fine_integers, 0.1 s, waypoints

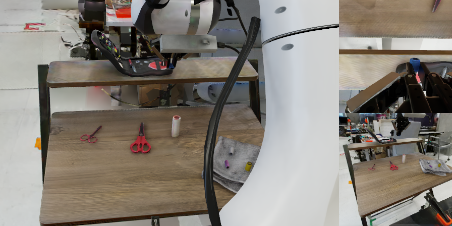R 779 81 201, 40 5 -91, -9 100 2, 14. Camera -254 204 704, 83 -10 -54, -9 -99 5
77949,8145,20114,-1152,27238,463,1353

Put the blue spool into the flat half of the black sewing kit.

86404,11560,19956,-764,27428,150,0
